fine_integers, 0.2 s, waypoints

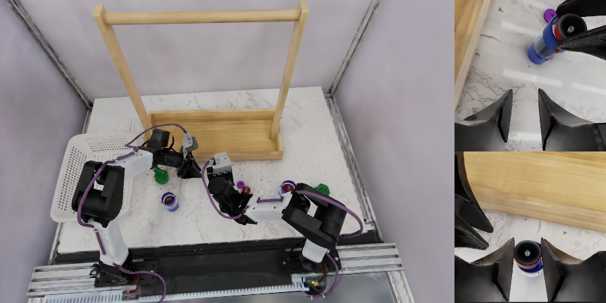R 317 -14 102, 94 18 -28, 19 -98 0, 32. L 340 59 56, -2 -89 -46, -93 -15 33, 30. Camera -105 -36 965, 50 -2 -87, -6 -100 -1
31735,-1438,10167,-24221,-2306,-18126,3152,34007,5873,5609,17505,-12114,7148,2994

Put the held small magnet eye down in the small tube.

31444,-2026,9469,-24356,-2493,-18148,0,34007,5872,5610,17504,-12114,7148,3084
